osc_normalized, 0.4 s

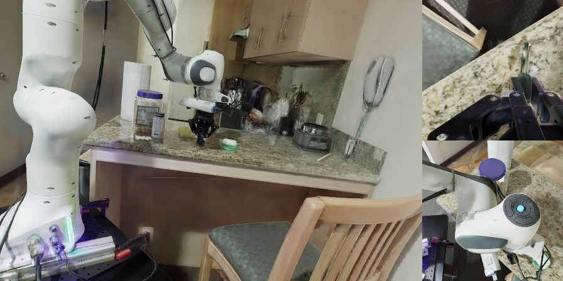R 525 -7 26, 0 0 -100, -21 98 0, 14. Camera -219 -652 319, 75 60 -27, 65 -74 16

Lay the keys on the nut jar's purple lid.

[-0.053, 0.421, 0.449, 0.003, -0.002, 0.397, 1.00]
